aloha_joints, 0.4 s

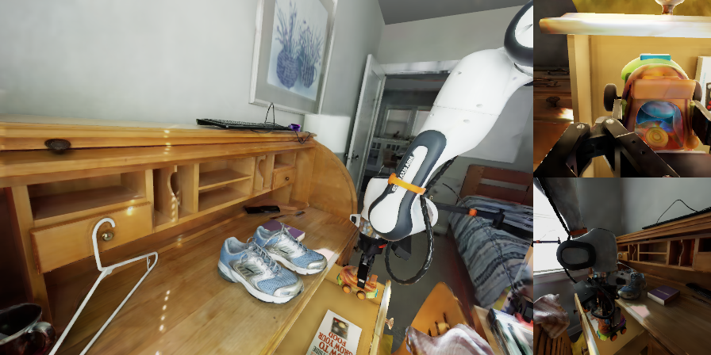R joints -27 25 -1 -144 2 169 -28, 385 -213 131, -2 0 -100, 4 100 0, 64. Camera 371 475 592, 50 -83 -25, -84 -54 10
[-0.464, 0.434, -0.024, -2.521, 0.027, 2.956, -0.484, 0.72]

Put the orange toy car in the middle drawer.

[-0.483, 0.571, 0.000, -2.473, 0.035, 3.061, -0.491, 0.27]
